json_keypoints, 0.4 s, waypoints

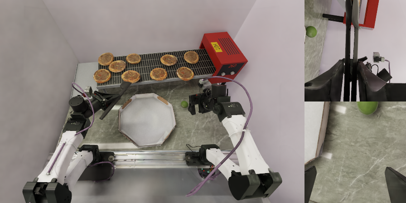R 240 -256 198, 61 25 -75, 30 -95 -7, 85. L 265 170 262, 78 -60 -17, 17 -6 98, 18. Camera -121 -3 856, 51 -1 -86, -1 -100 1
{"right": {"points": [166.2, -286.1, 287.9, 224.0, -205.8, 202.0, 256.0, -305.8, 194.4]}, "left": {"points": [170.8, 242.0, 282.5, 268.0, 169.2, 281.0, 261.5, 171.4, 243.4]}}

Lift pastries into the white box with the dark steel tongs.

{"right": {"points": [166.3, -286.1, 288.0, 224.1, -205.8, 202.2, 256.1, -305.7, 194.6]}, "left": {"points": [172.3, 241.9, 292.7, 270.2, 170.5, 289.1, 264.5, 172.3, 255.9]}}
